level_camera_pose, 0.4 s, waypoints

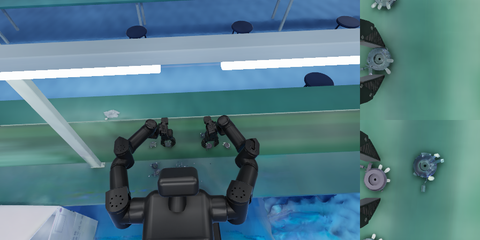R 179 1309 672, 0 100 0, 99 0 14, 65. L -122 1311 686, 0 100 0, 100 0 4, 49. Camera 1324, -2 82 57, 100 3 0
R545827418500600500599500514065 L470828421500600500600500504049

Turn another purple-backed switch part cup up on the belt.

R545827418500600500599500514028 L470828421500600500600500504066
